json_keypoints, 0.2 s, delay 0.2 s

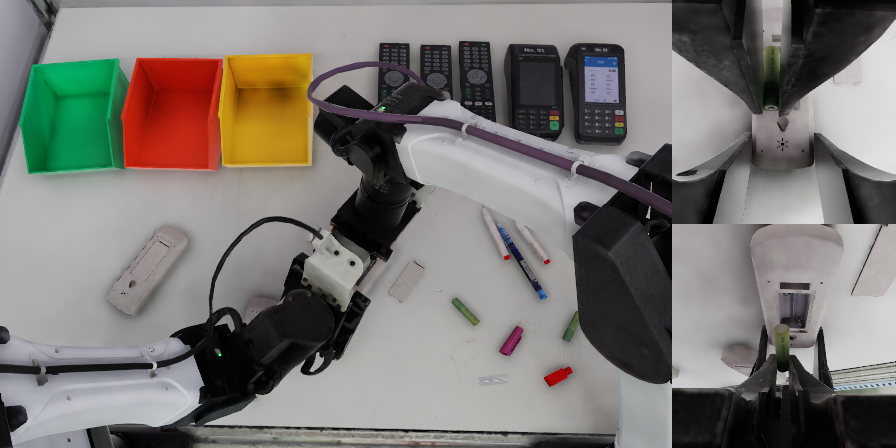R 237 16 59, -14 16 -98, -58 -81 -5, 9. L 203 32 21, 68 -47 -56, -57 -82 -1, 49. Camera 1 3 703, 42 4 -91, 2 -100 -4
{"right": {"points": [254.0, -3.7, 176.0, 245.5, 27.9, 59.6, 228.6, 4.0, 58.1]}, "left": {"points": [121.4, 88.3, 88.2, 183.4, 4.0, 20.3, 222.7, 60.2, 21.0]}}

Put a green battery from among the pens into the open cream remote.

{"right": {"points": [255.4, 1.9, 152.1, 242.5, 24.3, 34.4, 229.3, 6.2, 34.5]}, "left": {"points": [121.3, 88.3, 88.3, 188.9, 11.8, 20.5, 217.2, 52.4, 20.9]}}
